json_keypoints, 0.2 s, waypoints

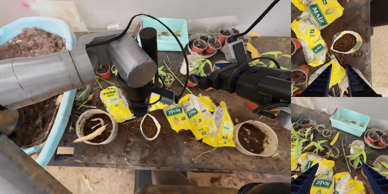R 437 -89 321, 69 34 -64, 44 -90 0, 103. L 300 136 237, -18 -16 -97, -97 16 16, 36. Camera 181 127 732, 33 1 -94, 2 -100 0
{"right": {"points": [354.8, -129.4, 398.3, 410.2, -33.8, 321.1, 464.6, -143.8, 321.4]}, "left": {"points": [322.0, 155.3, 353.1, 272.8, 140.6, 241.1, 327.3, 131.7, 232.3]}}

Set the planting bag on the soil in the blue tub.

{"right": {"points": [355.1, -129.8, 398.4, 409.8, -33.6, 321.2, 465.1, -143.9, 321.4]}, "left": {"points": [320.6, 146.3, 277.8, 272.9, 118.6, 167.5, 324.8, 96.5, 165.0]}}
